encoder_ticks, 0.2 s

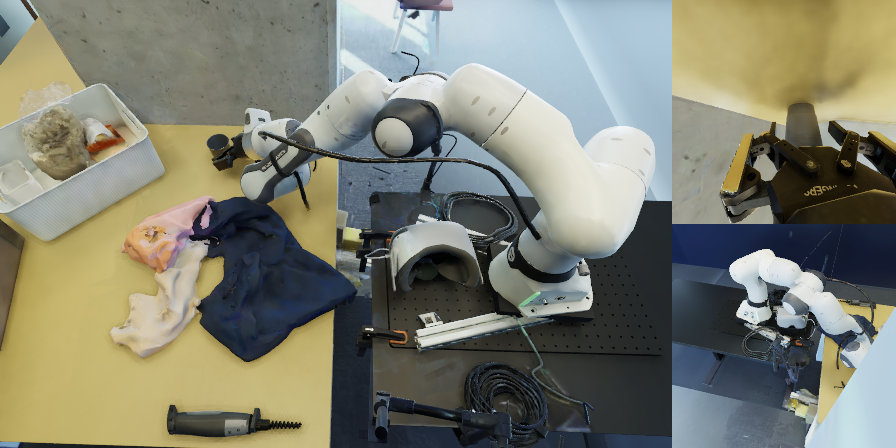R joints -31 75 14 -73 14 203 -27, 787 -360 25, 73 -34 -59, 42 91 -1, 87. Camera 394 411 889, 4 -53 -85, -100 -8 0
1697,2903,2204,1219,2212,4359,1744,87

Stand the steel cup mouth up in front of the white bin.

1688,2698,2196,976,2260,4335,1742,87
